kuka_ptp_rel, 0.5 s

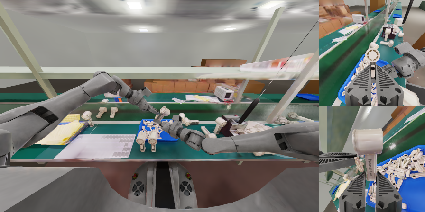R joints -27 -56 -107 -122 107 34 -16, 312 47 140, 74 60 -29, 23 -64 -73, 39. L joints 31 54 44 -110 -42 59 -44, 318 40 226, 27 -65 -71, -93 -38 0, 16. Base. Camera -238 27 601, 87 0 -50, 0 -100 0

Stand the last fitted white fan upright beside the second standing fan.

R: PTP_REL {A1 0.05, A2 0.01, A3 -0.01, A4 0.01, A5 -0.06, A6 -0.03, A7 -0.04}
R: GRIP(0.0)
L: PTP_REL {A1 -0.70, A2 -2.20, A3 1.23, A4 0.80, A5 0.88, A6 1.70, A7 1.22}
L: GRIP(0.0)
